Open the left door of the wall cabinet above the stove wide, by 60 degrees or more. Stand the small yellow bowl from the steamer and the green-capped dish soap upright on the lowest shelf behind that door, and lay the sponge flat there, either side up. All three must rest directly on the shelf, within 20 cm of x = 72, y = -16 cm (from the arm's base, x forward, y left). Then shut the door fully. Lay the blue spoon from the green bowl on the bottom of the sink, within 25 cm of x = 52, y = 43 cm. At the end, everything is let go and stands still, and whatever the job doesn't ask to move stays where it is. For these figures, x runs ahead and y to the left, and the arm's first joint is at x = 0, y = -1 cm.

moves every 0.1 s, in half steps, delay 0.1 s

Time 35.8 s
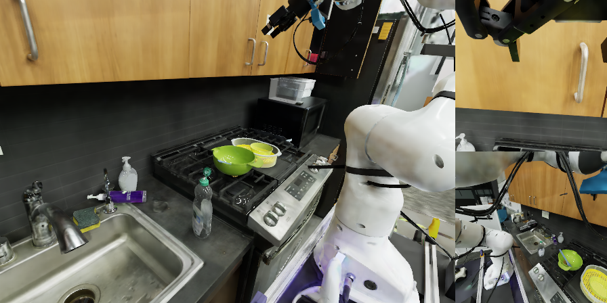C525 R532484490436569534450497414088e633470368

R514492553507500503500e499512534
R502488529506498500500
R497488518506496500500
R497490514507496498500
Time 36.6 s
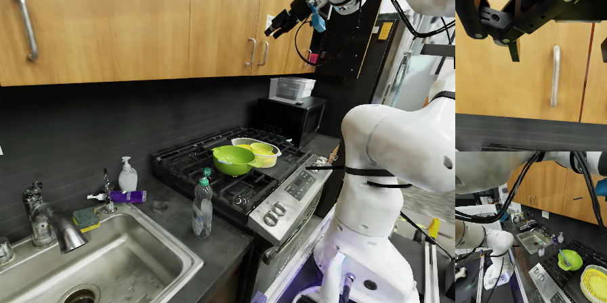C525 R535484498436567537449499414088e633472373

R500498504
hold
hold
hold
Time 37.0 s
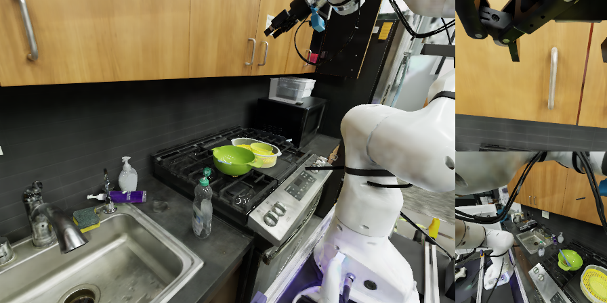C525 R535483499436567537450500413088e633472374

hold
hold
hold
hold
R479522509498502499460
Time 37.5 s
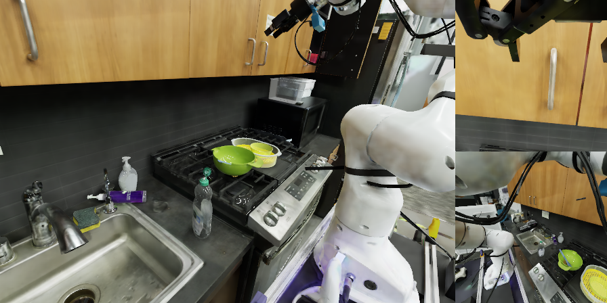C525 R535483499435567537450500413088e633473374

R463542522498502499460
R457552528498502499462
R450566534498502499472
R449570538499504497481
